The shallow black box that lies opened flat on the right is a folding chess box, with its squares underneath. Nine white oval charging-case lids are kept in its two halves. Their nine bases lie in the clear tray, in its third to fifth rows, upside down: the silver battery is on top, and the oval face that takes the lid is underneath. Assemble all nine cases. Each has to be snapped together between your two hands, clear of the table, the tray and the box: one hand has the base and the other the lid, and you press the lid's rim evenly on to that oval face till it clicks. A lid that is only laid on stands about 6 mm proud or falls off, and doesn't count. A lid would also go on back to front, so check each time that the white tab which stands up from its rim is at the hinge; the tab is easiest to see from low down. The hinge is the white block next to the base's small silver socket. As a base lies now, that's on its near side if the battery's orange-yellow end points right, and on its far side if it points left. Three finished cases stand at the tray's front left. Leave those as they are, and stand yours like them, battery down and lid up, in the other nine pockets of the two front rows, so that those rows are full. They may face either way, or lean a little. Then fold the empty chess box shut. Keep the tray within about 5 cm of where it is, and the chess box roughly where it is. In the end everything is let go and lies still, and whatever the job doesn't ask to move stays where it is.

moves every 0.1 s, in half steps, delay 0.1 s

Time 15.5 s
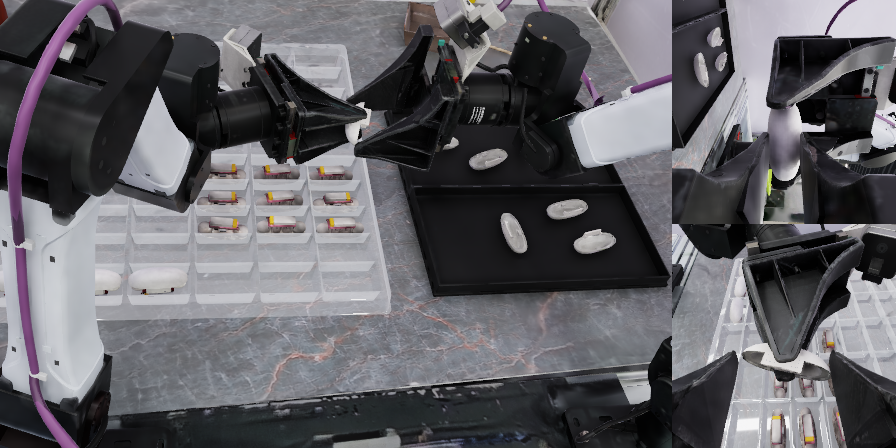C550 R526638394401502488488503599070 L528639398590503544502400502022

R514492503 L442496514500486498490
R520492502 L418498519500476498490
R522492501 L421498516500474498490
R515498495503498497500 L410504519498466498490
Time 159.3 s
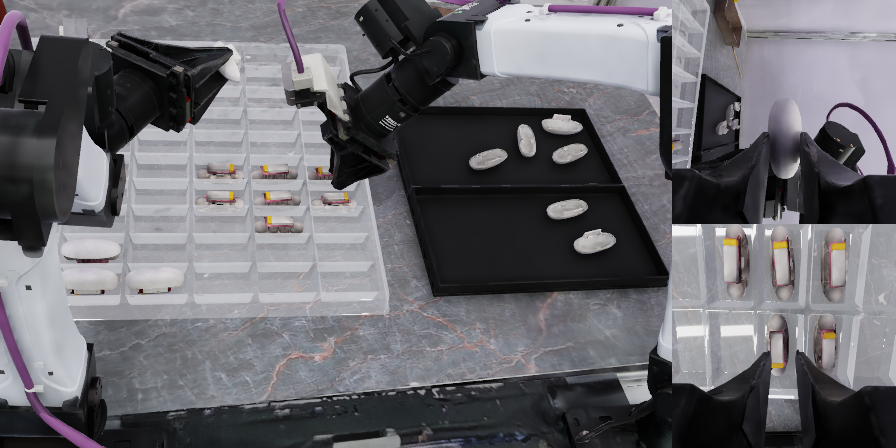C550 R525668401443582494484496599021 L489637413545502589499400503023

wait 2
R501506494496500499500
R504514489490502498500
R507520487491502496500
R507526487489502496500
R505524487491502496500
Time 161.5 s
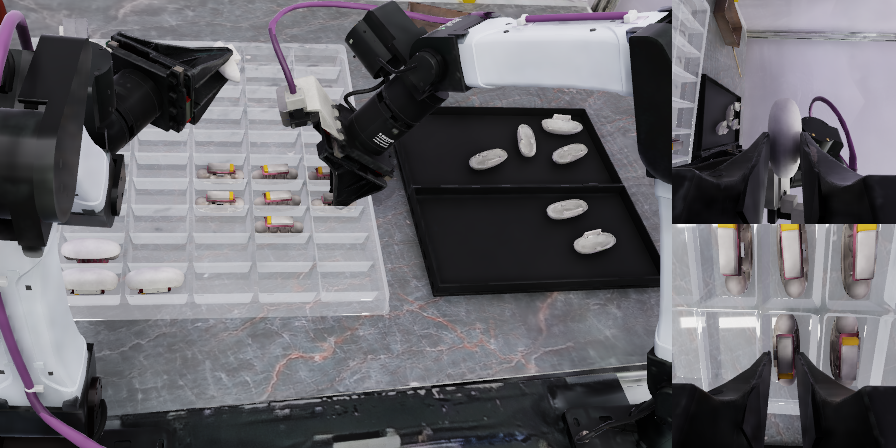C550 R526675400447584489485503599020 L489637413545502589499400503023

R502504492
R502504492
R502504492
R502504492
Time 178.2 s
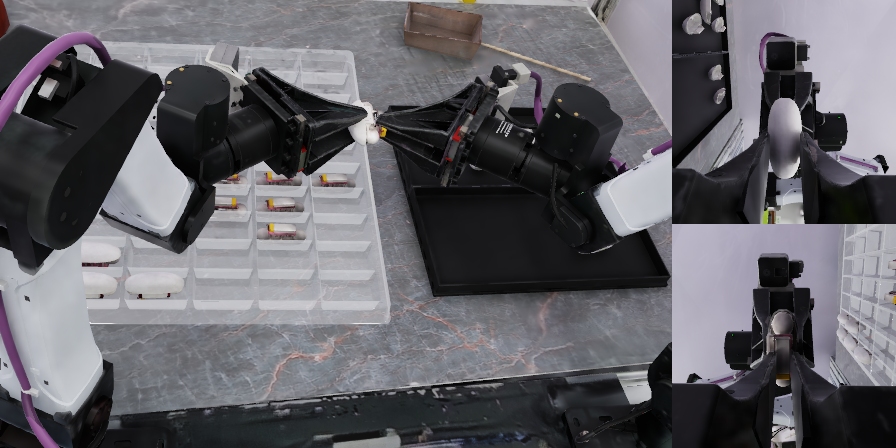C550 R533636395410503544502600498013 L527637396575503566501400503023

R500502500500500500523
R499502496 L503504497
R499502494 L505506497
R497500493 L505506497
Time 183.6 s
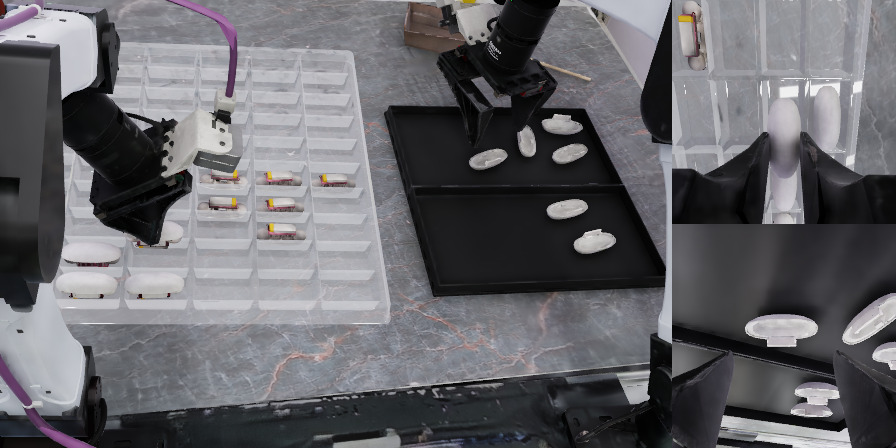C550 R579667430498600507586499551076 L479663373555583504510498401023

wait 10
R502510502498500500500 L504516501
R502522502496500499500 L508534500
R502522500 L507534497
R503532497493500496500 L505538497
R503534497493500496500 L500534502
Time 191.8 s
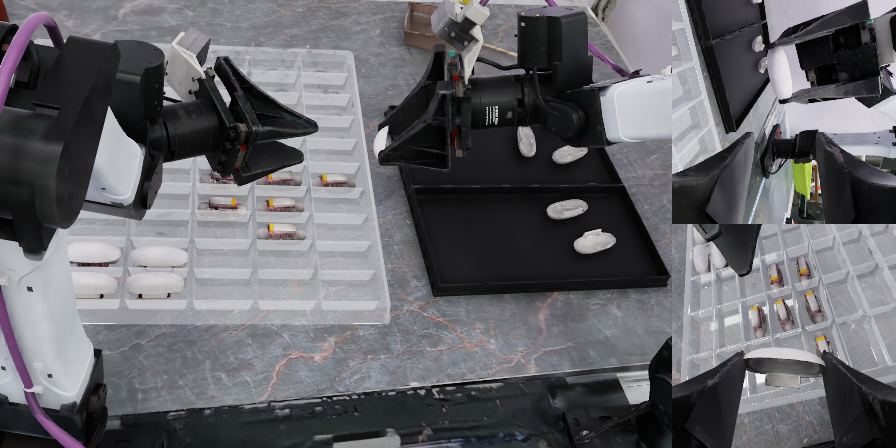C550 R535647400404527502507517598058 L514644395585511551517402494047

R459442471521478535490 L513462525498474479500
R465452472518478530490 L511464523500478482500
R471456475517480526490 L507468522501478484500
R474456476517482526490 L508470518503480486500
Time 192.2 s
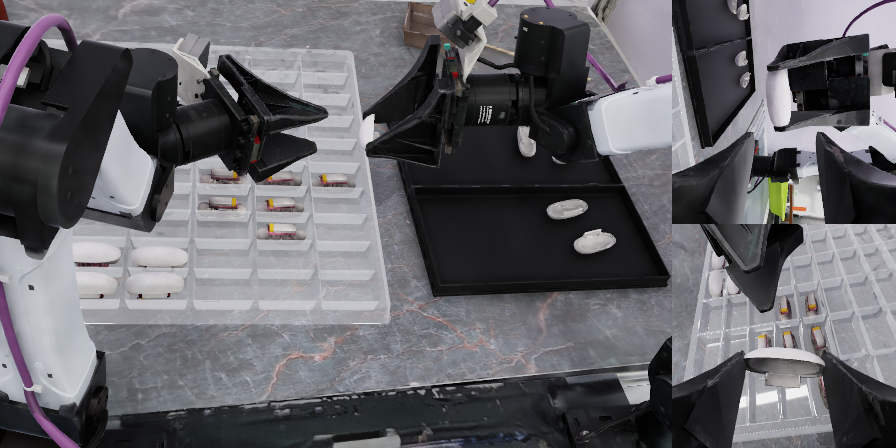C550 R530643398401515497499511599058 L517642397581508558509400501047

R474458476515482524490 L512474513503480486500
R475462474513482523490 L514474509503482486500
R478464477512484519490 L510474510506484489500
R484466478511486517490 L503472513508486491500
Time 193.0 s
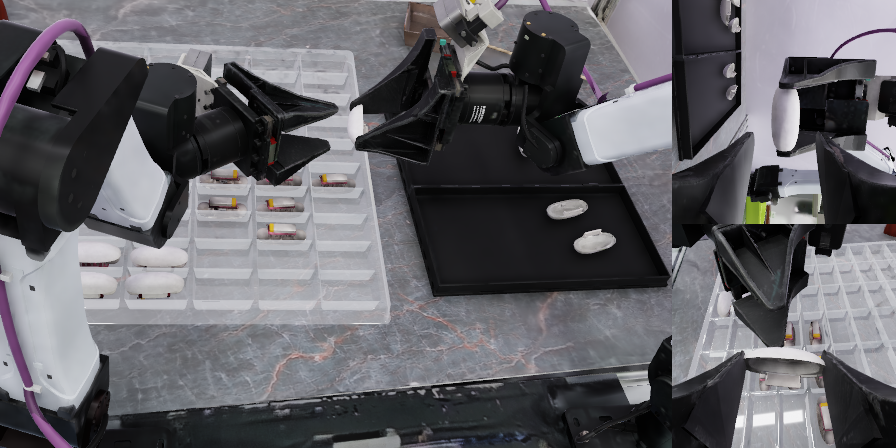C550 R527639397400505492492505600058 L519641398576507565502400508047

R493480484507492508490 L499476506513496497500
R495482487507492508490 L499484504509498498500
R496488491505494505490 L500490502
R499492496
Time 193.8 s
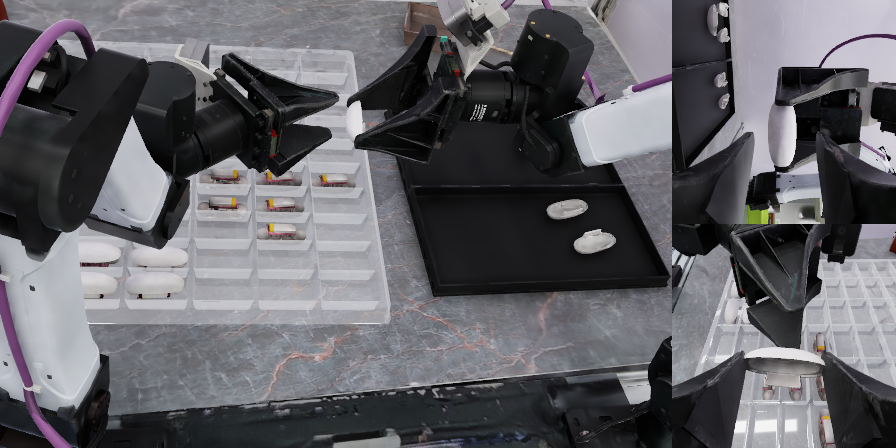C550 R526637395401501488488501599058 L519638399574502567500400502047

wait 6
L505504505500504502500
L510506510500506502500
L516506512500508502500
L522502511502510502500
L526494504504512501500
L529494500506512501500
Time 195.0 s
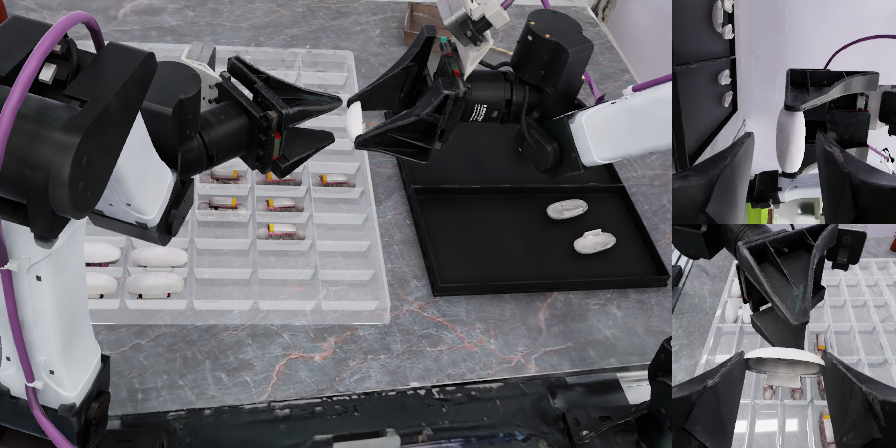C550 R526637395401501488488502599058 L521640400576503565501400504047

L529494496504510501500
L532492493506506501500
L526488495506504501500
L518488500506500501500
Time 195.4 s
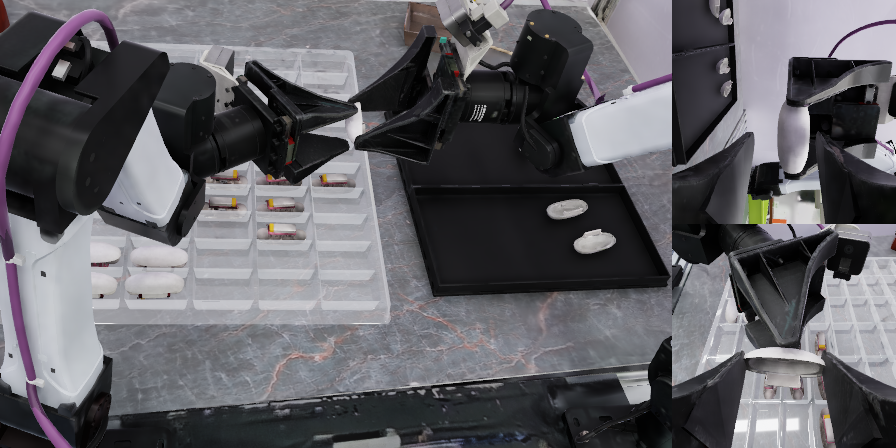C550 R526637395401502488488502599058 L525641398579504561501400505047

L507488508506498501500
L501488513506496501500
L499488512506496501500
L500488510506496501500
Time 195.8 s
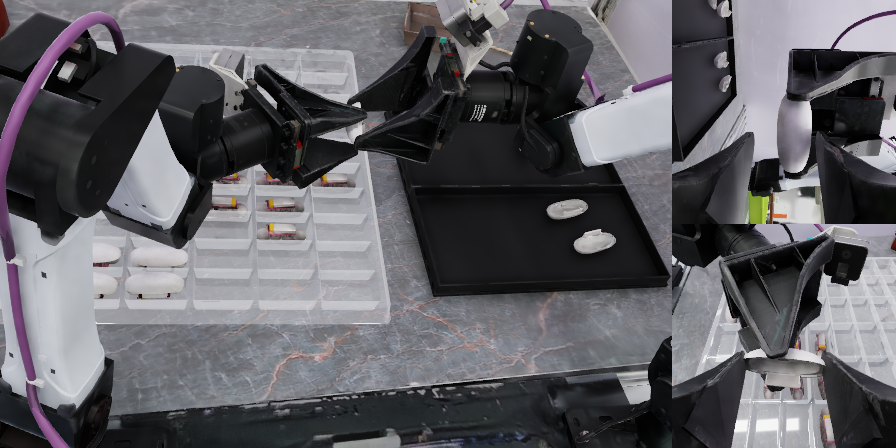C550 R526637395401502488488502599058 L527641397580504559501400505047

L500488510506498501500
L500488510506498501500
L500488508506498501460
L500490508506498501460
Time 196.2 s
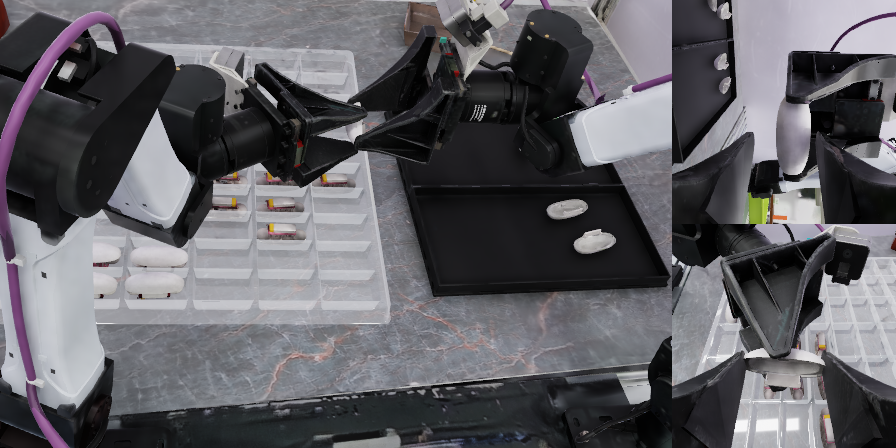C550 R526637395401502488488502599058 L527640397580504560501400504042

L499494504504498501463
L500500502502498502478
L500500502502498502478
L500500502502498500478
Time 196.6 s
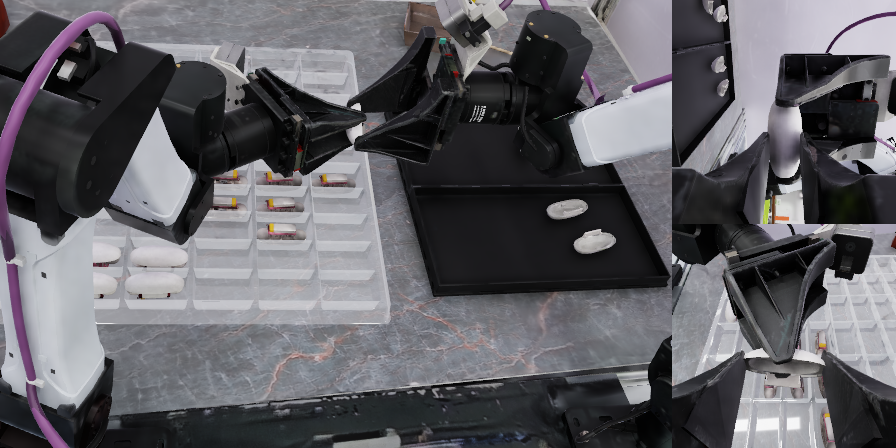C550 R526637395401502488488503599058 L527640398580503560501400503023

R500496500502500500514
R500498500502500500512
R500496500502500500511
hold
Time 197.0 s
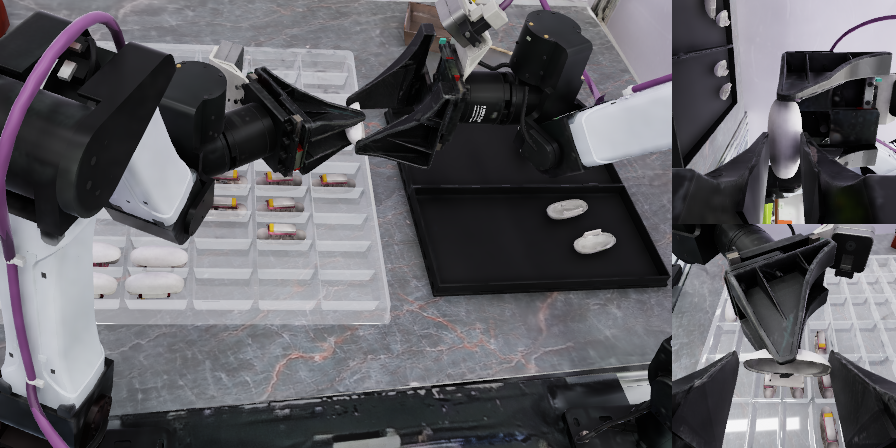C550 R526637395401502488488502599069 L527640398579503561502400502023

L501496496
L501496496
R504496501 L488496497
R508498502 L477496501
R516498501 L448494513498492498490
R524498503 L424492522498484498490
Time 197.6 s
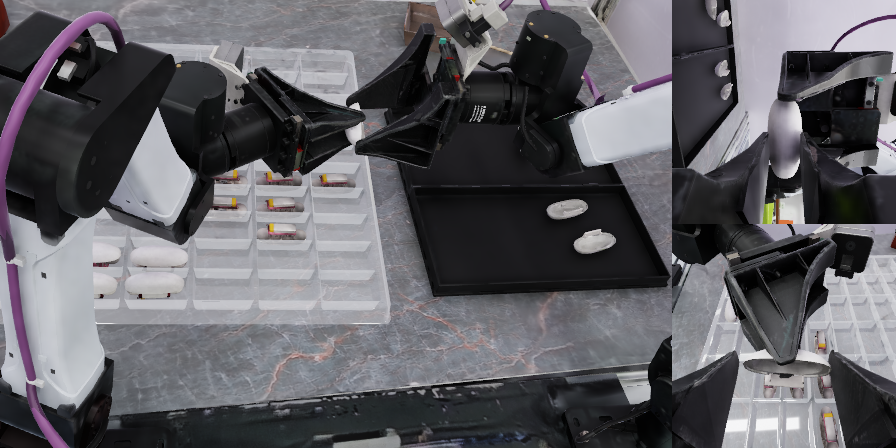C550 R526637395401502488488502599069 L526640399579503561502400502023

R526498504 L422492522498480498490
R523502497501500494500 L408494529498470498490
R515504495503500488500 L408502527497468497490
R511506494503500484500 L411506524495470497490
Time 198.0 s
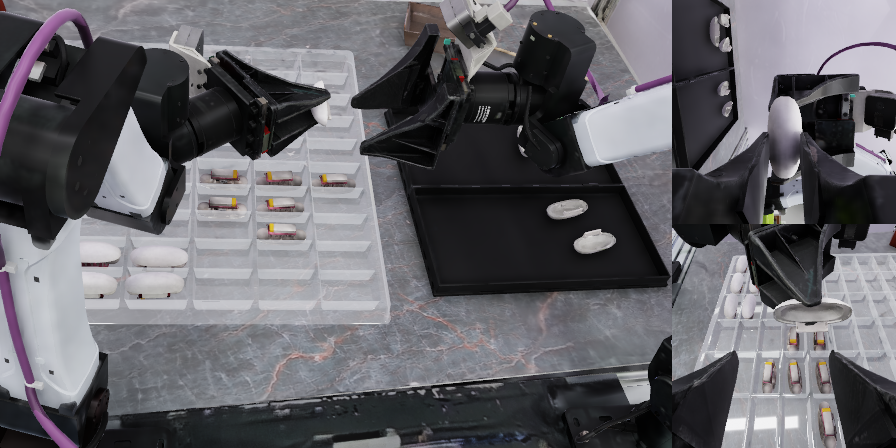C550 R527638395401503488488502599069 L516638403573501568502400500023

R499518494503500476487 L406504529495466497490
R486526497505502468487 L404498528497464497490
R476526497508502465490 L409496525497466497490
R471530492509504459485 L404500526495464497490
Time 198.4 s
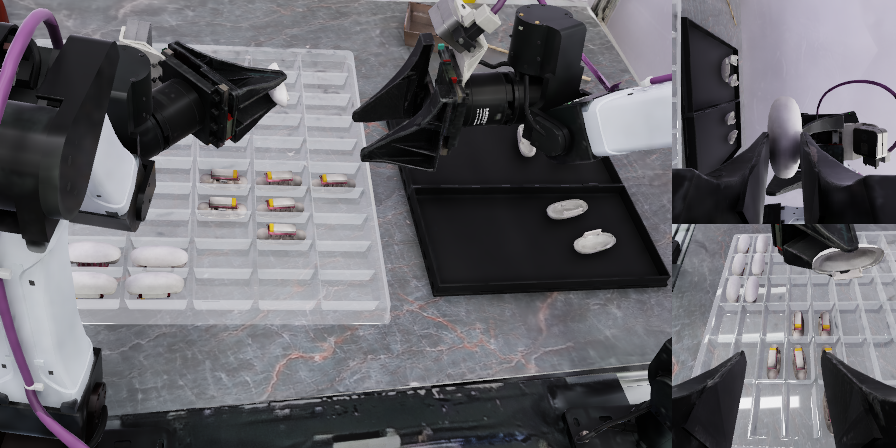C550 R527641394402514487487502599058 L503637408561501579502400500023

R475534493509504457485 L402506528493464494490
R478536495507506457489 L407510525491466494490
R475542494508506453484 L418510521493470494490
R471552494508506446485 L428510519493472494490
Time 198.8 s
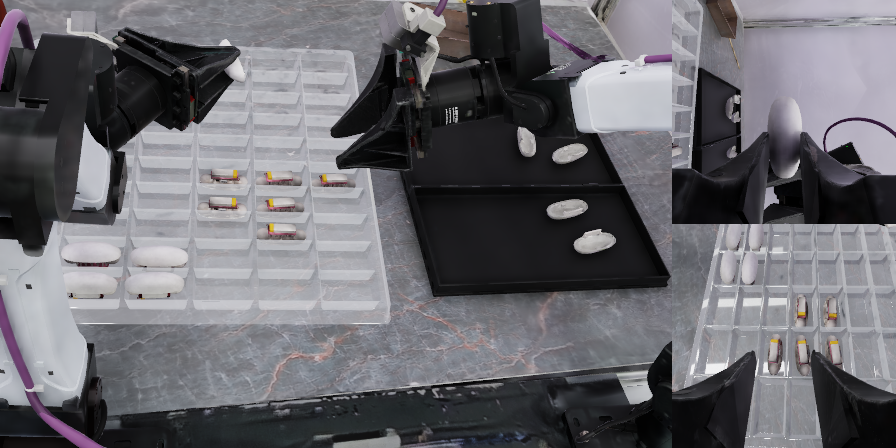C550 R521644391406532488487500599041 L490636413548500588502400499023

R465566492509506439481 L450508512493480494490
R467576491508508434490 L468508505493488494490
R473580492509510432493 L479508502495492497490
R480574496508510436500 L484506499495496497490
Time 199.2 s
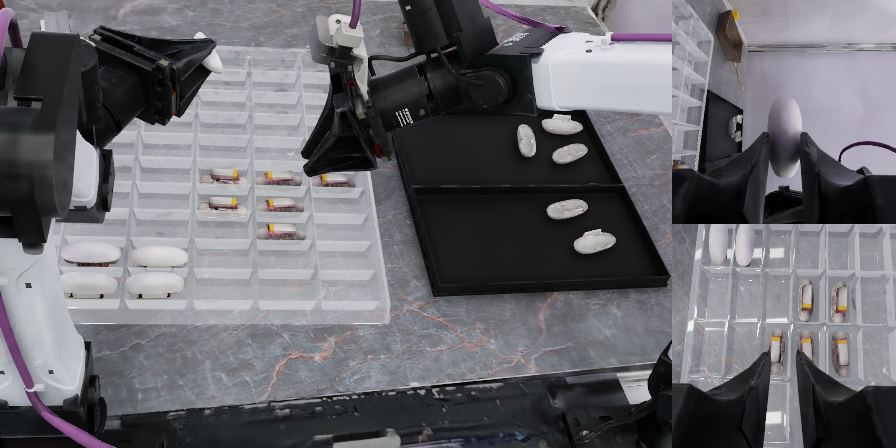C550 R514649389415551490487498599021 L484636415541501591501400500023

R491556502507508448500 L484506499495496497490
R501550504505508458500 L486504499497496497490
R507542506503508466500 L488502497
R503536507504506472500 L495500497
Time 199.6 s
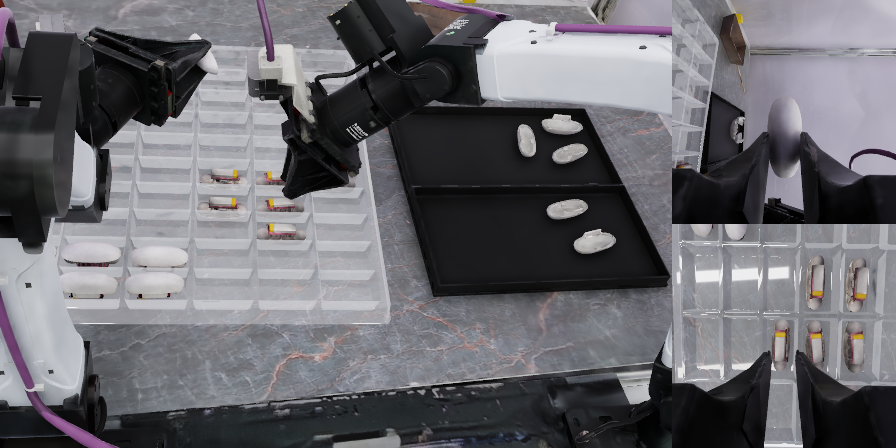C550 R510657387430571493488497599020 L483637415539502592501400502023

R497532503503504478500
R495524503503502484500
R497520503502502490500 L501502496
R498518508501502494500 L503504497
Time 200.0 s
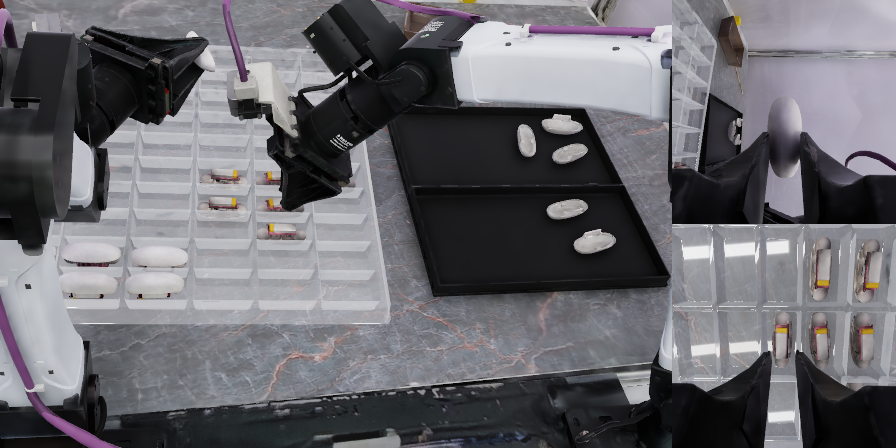C550 R510662386439579495489497599020 L482636415539502592500400502023

R496518507 L502504498
R496520507
R494518507
R494514507
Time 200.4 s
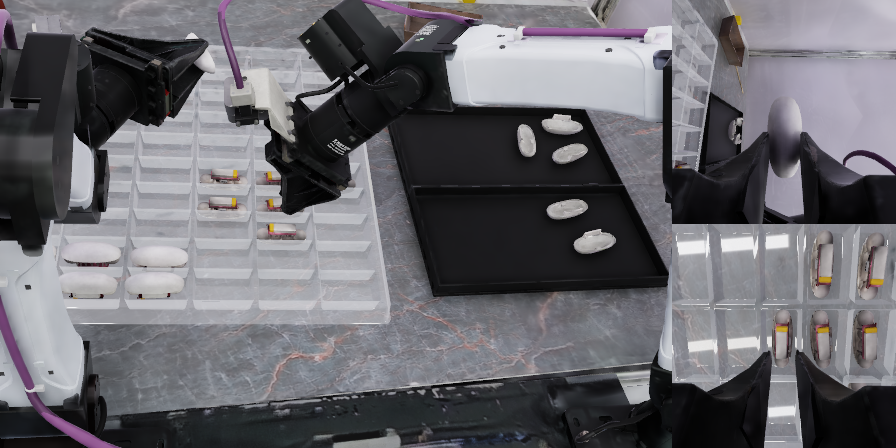C550 R510664386441580496490497599020 L482637415539502592500400502023

R494512507
R494510507
R494510507
R495508505
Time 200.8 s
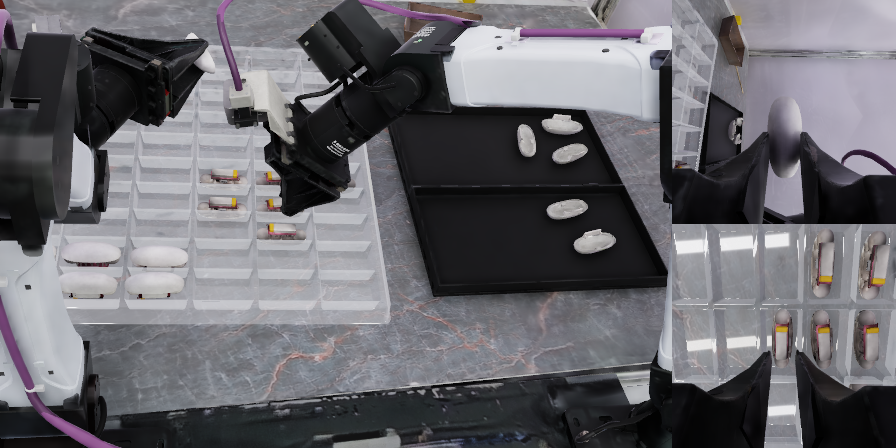C550 R510665386441581496490498599020 L482637415539502592500400502023

R495504505
R497498503
R497496503
hold
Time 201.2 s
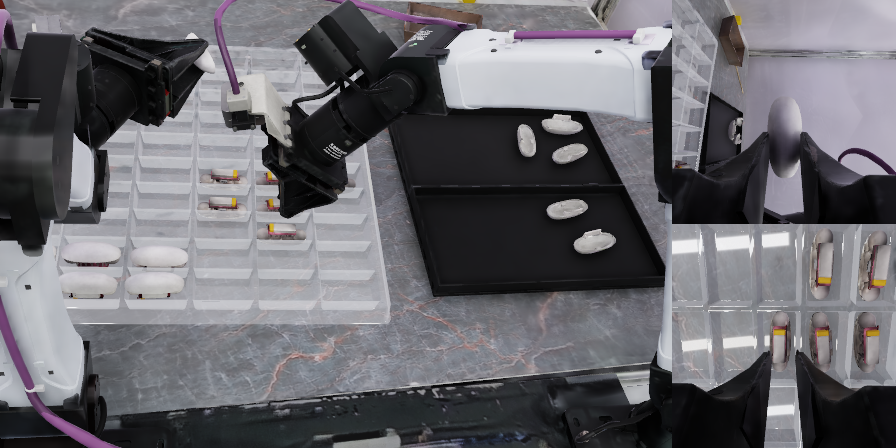C550 R510666387441581496490497599020 L482637415539502592500400502023

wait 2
R494506499498502502500
R488514497493502503500
R489522496492502500500
R493528494492502498500
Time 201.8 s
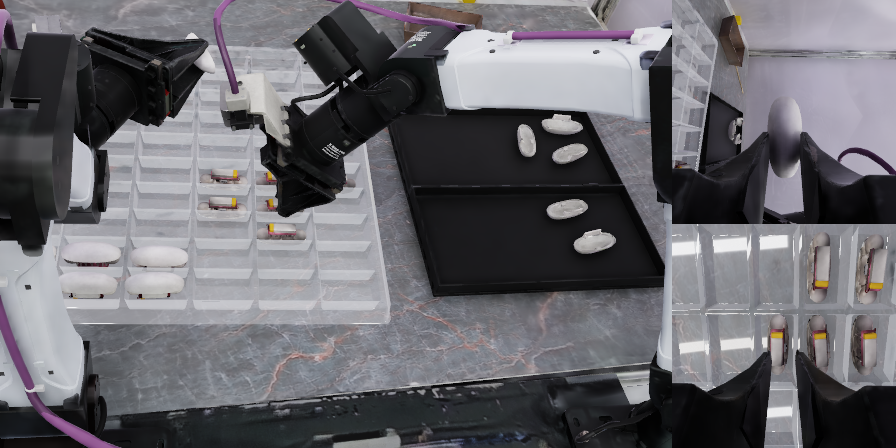C550 R509666387440580496490497599020 L482637415539502592500400502023

R495524493492502498500
R495516493492502498500
R498514491492502498500
R500514492492500498500
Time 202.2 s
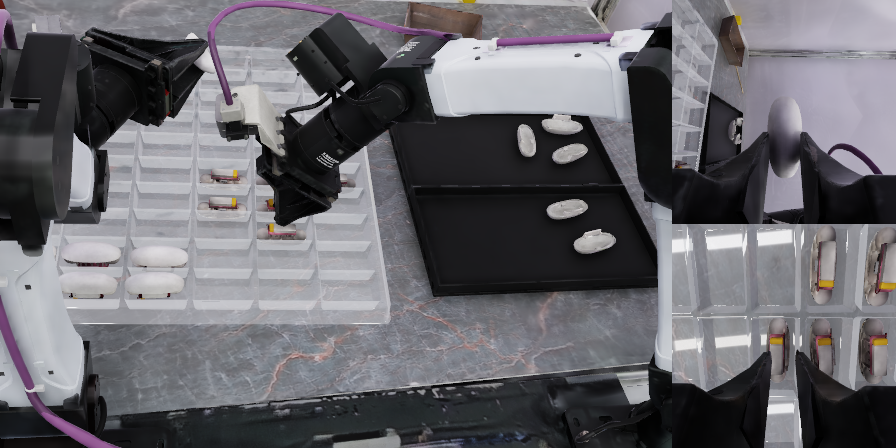C550 R509671387442581495490499600020 L482637415539502592500400502023

R498514491492500498500
R500514492492500498500
R500516490492500498500
R500516492492500498500
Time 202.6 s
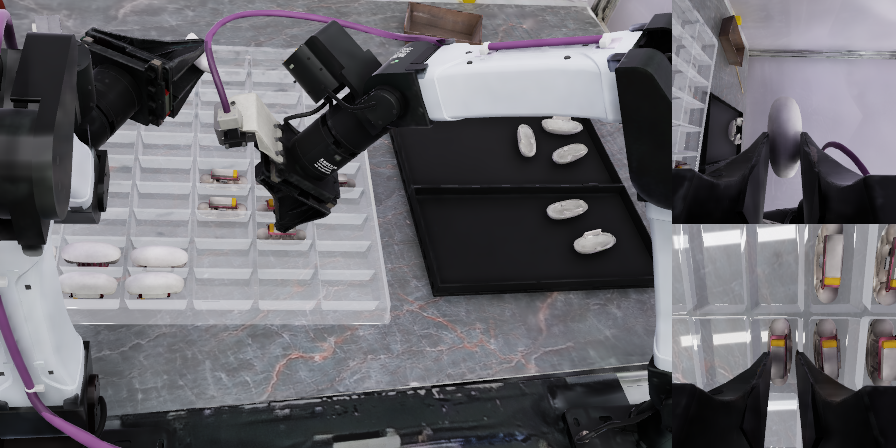C550 R509673387444582494490500600020 L482637415539502592500400502023

R500518492492500498500
R500516490492500498500
R500516492492500498500
R500516492492500498500
R500516492492500498500
R500516492492500498500
R500516492492500498500
R500516492492500498500
R500516490493500496500
R497494493496500501500
R495474495499500506500
R495464497500500508500
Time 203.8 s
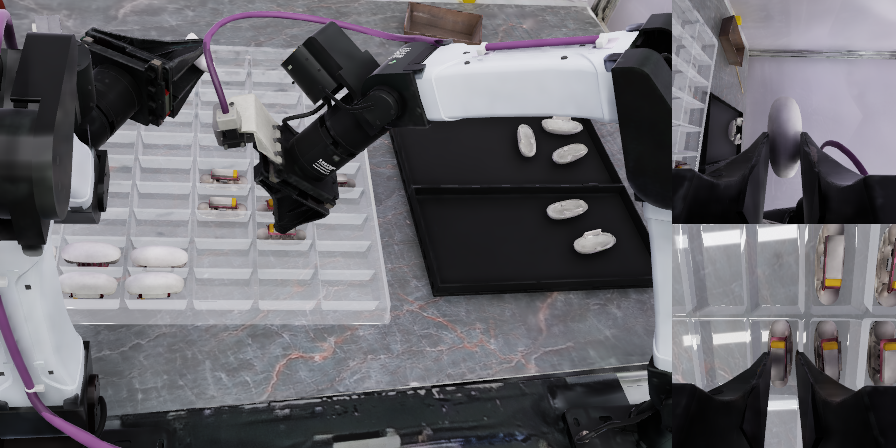C550 R509674387444582494490501600020 L482637415539502592500400502023

R493452496502500511500
R493452496502500511500
R493454496502500511500
R493454496502500511500
R493454496502500511500
R493454496502500511500
R493454496502500511500
R495458497502500511500
R497470497501500506500
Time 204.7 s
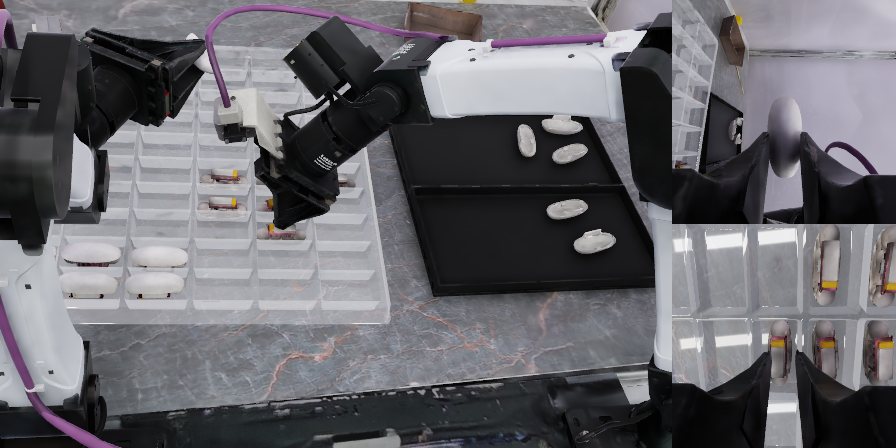C550 R508670387442581494491500600020 L482637415539502592500400502023

R499490496
R503510495
R505514497
R505514497
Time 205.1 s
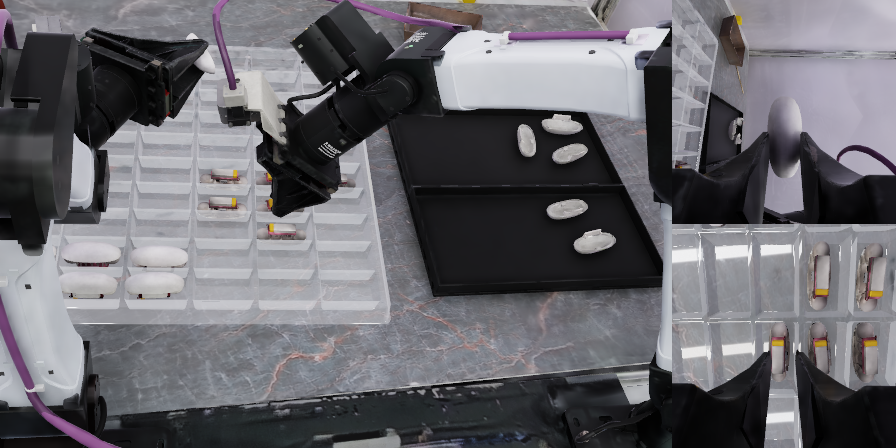C550 R508666387439579495491499600020 L482637415539502592500400502023

R505514497
R505514497
R505514497
R505514497
R505514497
R505514497
R505512497
R505512497
R502506498
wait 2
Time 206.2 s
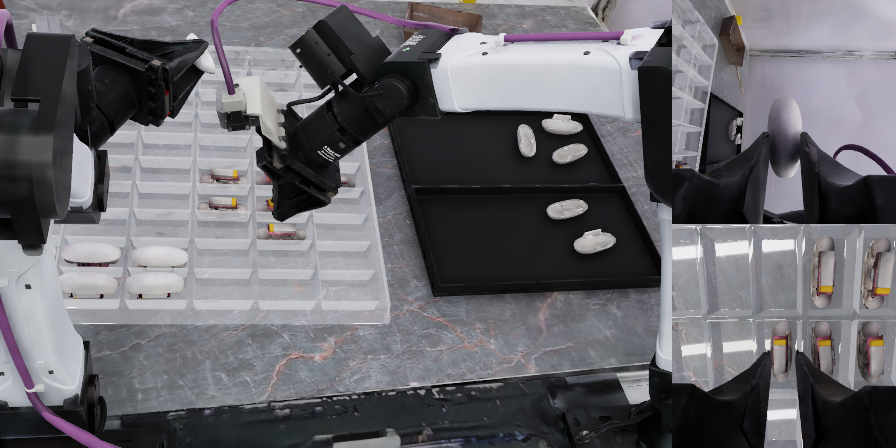C550 R508668387440580494491500600020 L482637415539502592500400502023

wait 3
R505504497498500498500
R511506494497500495500
R511510494497500495500
R509510496497500495500
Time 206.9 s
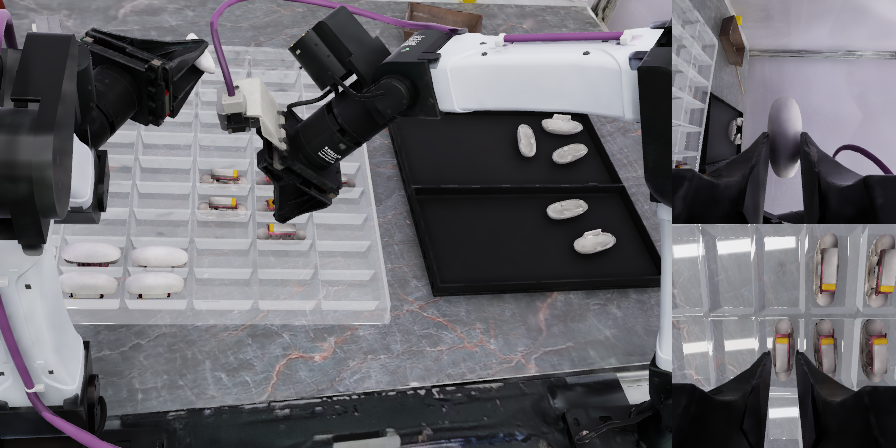C550 R508668386441580494491500600020 L482637415539502592500400502023

R507512497
R507514497497500495500
R507518497
R507522497497500495500
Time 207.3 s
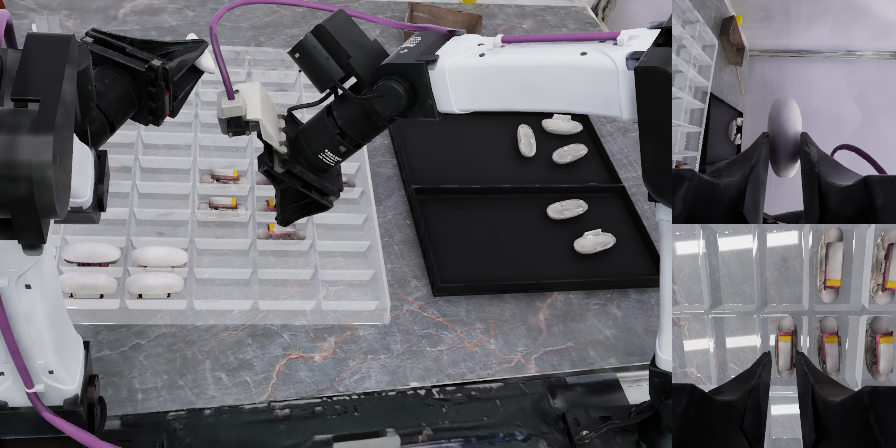C550 R509669386442581493491502600020 L482637415539502592500400502023

R507522497497500495500
R507520497497500495500
R507522497497500495500
R507520497497500495500
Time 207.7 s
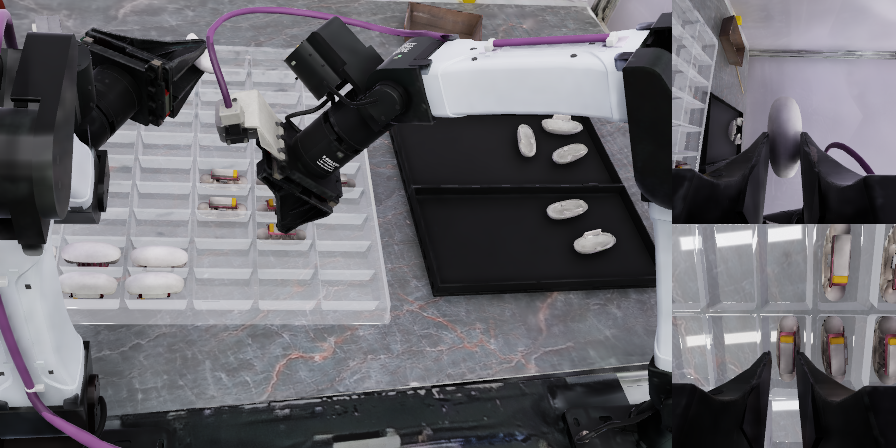C550 R510672385444582492491503600020 L482637415539502592500400502023

R504516499
R507518497
R507518497497500495500
R505518497
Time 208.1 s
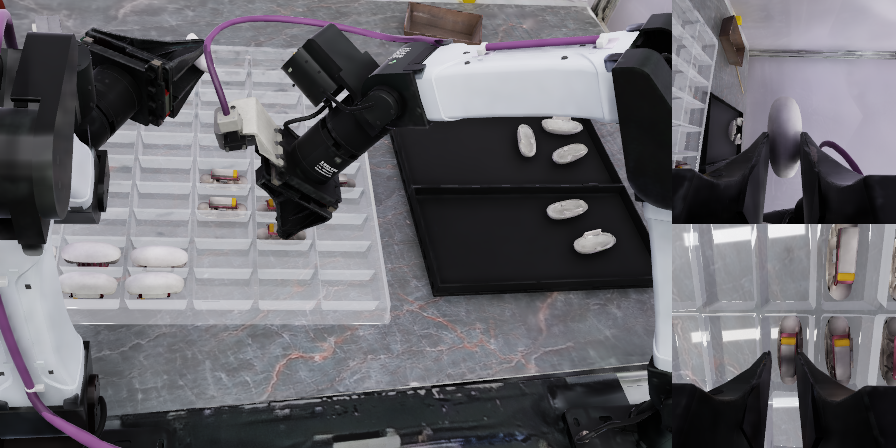C550 R510674385445583491491505599020 L482637415539502592500400502023

R504516499
R504512499
R504504499
R502502498
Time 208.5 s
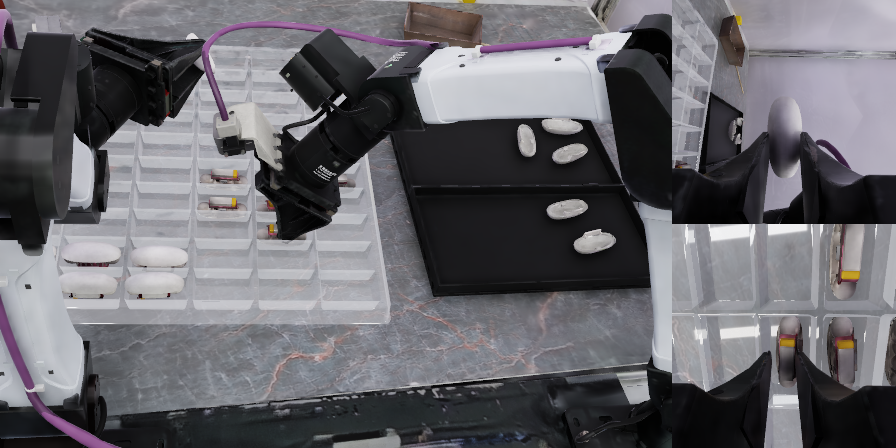C550 R510676385446584490491506599020 L482637415539502592500400502023

R502502498
R504502499
R504502499
R502502498
hold
R502502498
R502502498
R502502498
R504502499
R502502498
R502502498
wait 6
R502502498500500498481
R502502498500500498481
R502500500500500500488
R502500500500500500488
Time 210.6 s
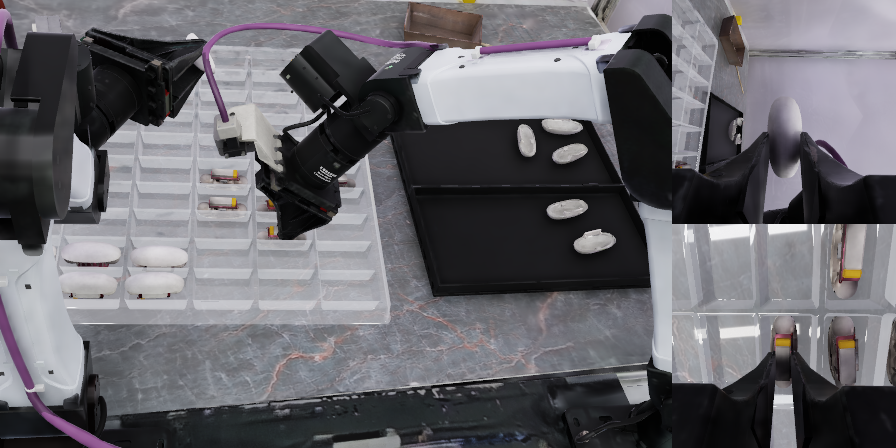C550 R511676385446584490491506599013 L482637415539502592500400502023

R502500500500500500488
R498490502
R495480503
R495462503
R495444503
R493420505
R486398509
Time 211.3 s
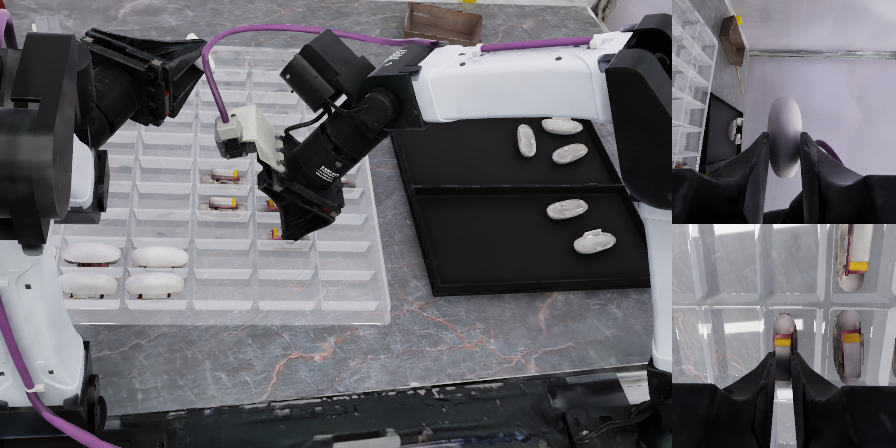C550 R512675384449585489491508599013 L482637415539502592500400502023

R483394511500506510490
R481394510496510518490 L500500498
R483384511488520526490
R481368514480528535490 L502500498
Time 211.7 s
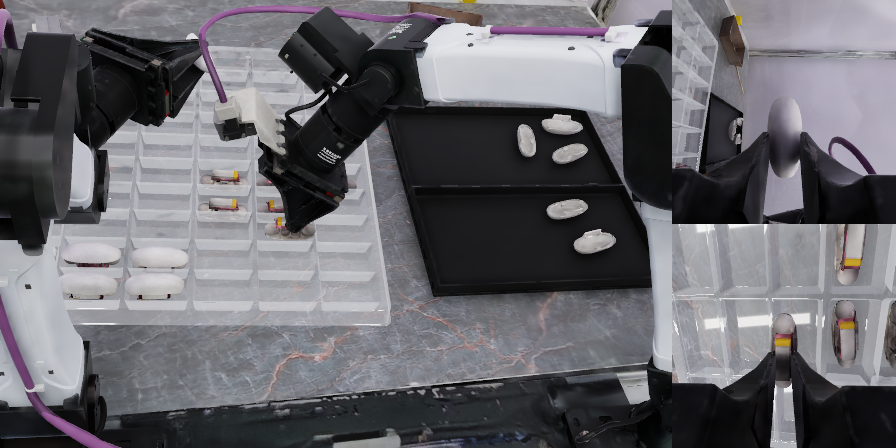C550 R512669383451586486493512599013 L482637415539502592500400502023

R485368521477534542490 L505500497
R492378527474538544490 L505500497
R498400526472538545490 L507500495500502500490
R503422523470536545490 L511500494
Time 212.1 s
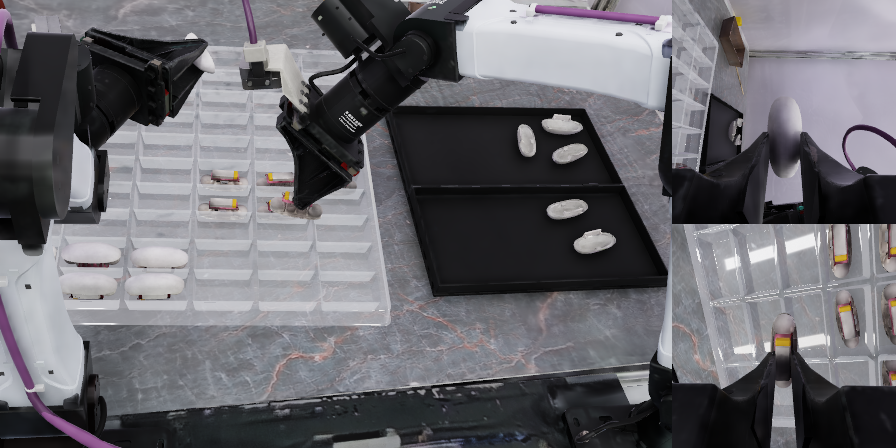C550 R513659384441579485505522597013 L482637415538502592500400502023

R501432525472534545490 L516500491500504498490
R498430530473534547490 L519500490500506498490
R495422532477534548490 L521500488500506500490
R495416534479536551490 L523500487498506500490
